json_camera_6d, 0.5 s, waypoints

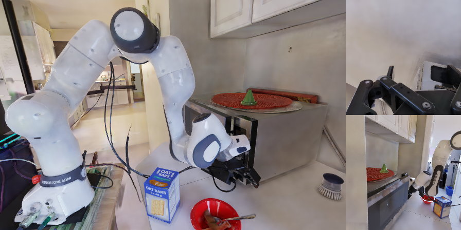R 296 267 635, 58 76 29, -44 0 90, 88. Camera 491, -4 -96 -27
{"arm": {"position": [0.296, 0.267, 0.635], "rotation": [-0.683, 0.647, -0.340, -0.444, 0.002, 0.896], "gripper": 0.088}}

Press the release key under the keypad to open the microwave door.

{"arm": {"position": [0.276, 0.262, 0.626], "rotation": [-0.686, 0.647, -0.334, -0.441, -0.004, 0.898], "gripper": 0.084}}
